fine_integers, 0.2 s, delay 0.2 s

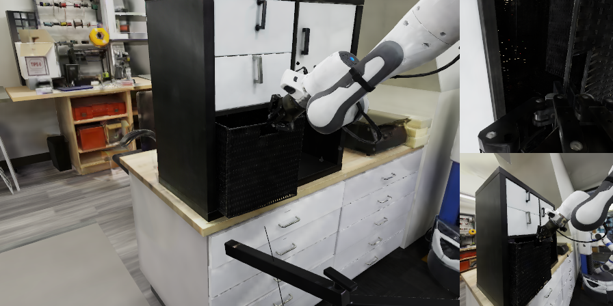R 707 37 353, 77 3 -64, -64 2 -77, 9. Camera -36 778 643, 74 -58 -35, -61 -79 0
70721,3718,35295,-16784,16990,-7599,935

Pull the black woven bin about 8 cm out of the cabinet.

69762,3183,35789,-16945,16982,-7649,0
